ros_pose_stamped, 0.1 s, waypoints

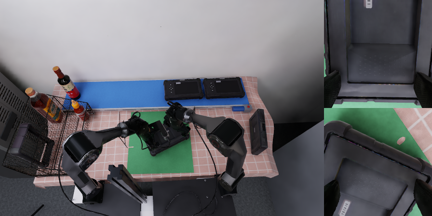R 271 -101 54, 5 -8 -100, -65 -76 3, 83. L 221 34 53, 8 -17 -98, -91 -41 0, 83. Camera -140 -20 965, 51 -1 -86, -5 -100 -2
right_pose: {position: {x: 0.2712, y: -0.1007, z: 0.0539}, orientation: {x: 0.938, y: -0.344, z: 0.035, w: 0.029}}
right_gripper: {position: 0.0829}
left_pose: {position: {x: 0.2213, y: 0.0338, z: 0.0527}, orientation: {x: 0.836, y: -0.540, z: 0.079, w: 0.050}}
left_gripper: {position: 0.0833}

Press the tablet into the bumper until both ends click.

right_pose: {position: {x: 0.2574, y: -0.1111, z: 0.0294}, orientation: {x: 0.937, y: -0.346, z: 0.011, w: 0.055}}
right_gripper: {position: 0.0842}
left_pose: {position: {x: 0.2057, y: 0.0486, z: 0.0316}, orientation: {x: 0.837, y: -0.545, z: 0.038, w: 0.042}}
left_gripper: {position: 0.0842}
